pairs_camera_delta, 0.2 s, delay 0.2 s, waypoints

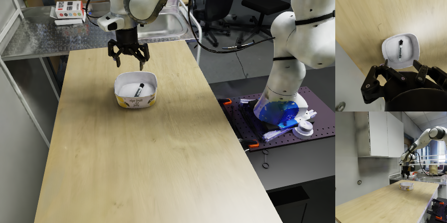R -144 -167 887, -2 74 67, 98 16 -14, 88. Camera 639, 0 -72 -70

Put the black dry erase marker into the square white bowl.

position x=+11 y=-3 z=+1 rotation rx=+1.8 ry=+1.4 rz=-1.0
